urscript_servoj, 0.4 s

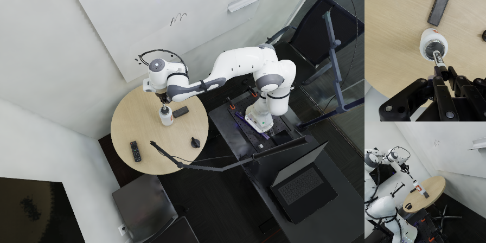R joints 59 18 3 -89 2 109 -46, 587 -310 373, 3 1 -100, -29 96 0, 17. Camera 715 140 1384, -15 -26 -95, -86 50 0
servoj([1.0282, 0.3170, 0.0500, -1.5480, 0.0271, 1.8994, -0.8058])
rq_move(204)

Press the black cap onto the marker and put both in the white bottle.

servoj([1.0255, 0.3567, 0.0586, -1.5052, -0.0024, 1.8725, -0.7619])
rq_move(255)
